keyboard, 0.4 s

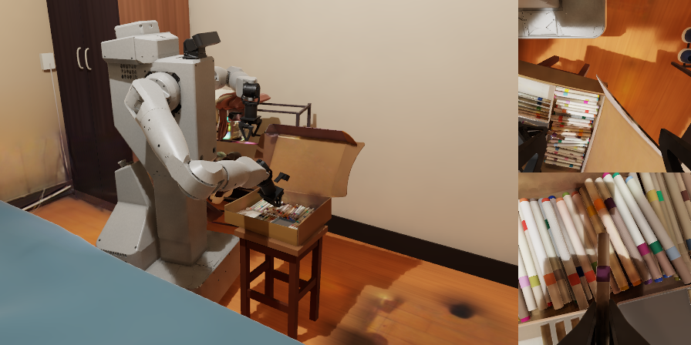R 80 810 1819, 39 86 33, 64 0 -76, 10. L -42 576 2059, -4 100 -3, 34 4 94, 89. Camera 877, 0 34 94, 100 0 0

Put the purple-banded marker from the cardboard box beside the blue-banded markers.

R> a48 f11 s1 q5 x10 L> x1
